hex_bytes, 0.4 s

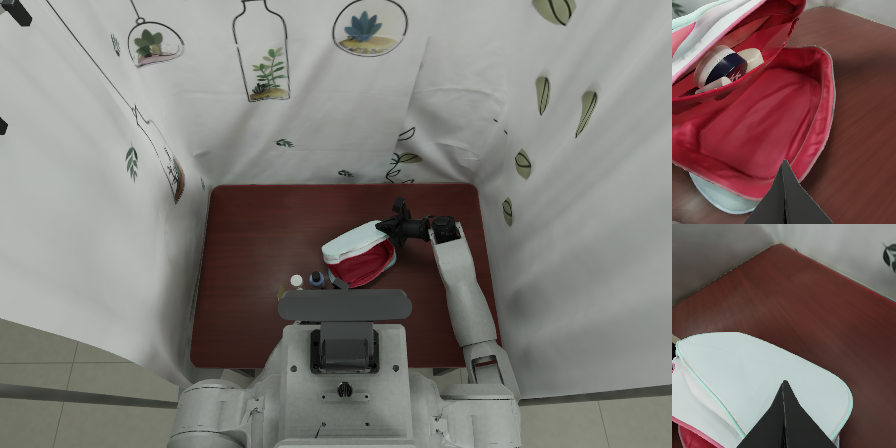R 128 1222 548, -85 45 27, 43 32 84, 0. L 30 1300 381, 52 43 74, 82 0 -58, 0. Camera 1346, 0 91 41, 100 1 0

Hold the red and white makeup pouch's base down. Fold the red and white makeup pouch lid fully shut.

56875077C52C7E07B7FFF8017FB7FE800800800FFF
